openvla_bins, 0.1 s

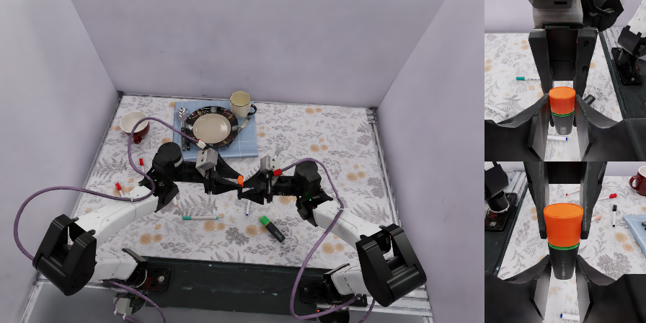R -2 83 829, -100 -3 7, 6 -86 51, 26. L -10 55 784, 100 6 -1, -5 85 -53, 26. Camera 943, 1 -53 -85

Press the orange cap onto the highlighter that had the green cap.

128 128 128 128 128 128 0 128 128 128 128 128 127 0
